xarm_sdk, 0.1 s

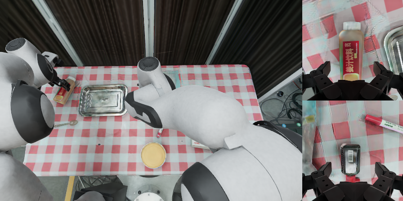R 511 69 64, -1 -1 -100, -100 -2 1, 84. L 521 546 71, 0 0 -100, -17 -99 0, 85. Camera 182 8 884, 38 7 -92, 15 -99 -1
right.set_servo_cartesian([511.2, 69.4, 64.4, 179.4, -0.6, -89.0])
right.set_gripper_position(843)
left.set_servo_cartesian([520.8, 546.1, 71.1, -179.9, 0.3, -9.9])
left.set_gripper_position(847)

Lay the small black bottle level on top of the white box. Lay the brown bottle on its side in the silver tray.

right.set_servo_cartesian([517.3, 74.3, 26.7, 180.0, -0.1, -89.3])
right.set_gripper_position(845)
left.set_servo_cartesian([527.0, 551.2, 30.7, -180.0, 0.5, -10.6])
left.set_gripper_position(848)
